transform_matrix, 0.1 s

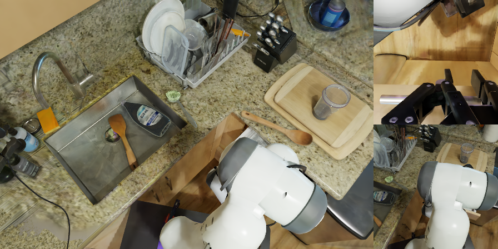R 279 -177 -97, 8 -5 -100, 58 82 0, 33. Camera 1 32 1081, 44 8 -90, 18 -98 0
matrix: -0.813 0.577 0.076 0.279 0.575 0.817 -0.051 -0.177 -0.092 0.003 -0.996 -0.097; gripper: 0.033

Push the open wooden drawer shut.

matrix: -0.814 0.576 0.075 0.278 0.574 0.818 -0.047 -0.175 -0.088 0.005 -0.996 -0.095; gripper: 0.032
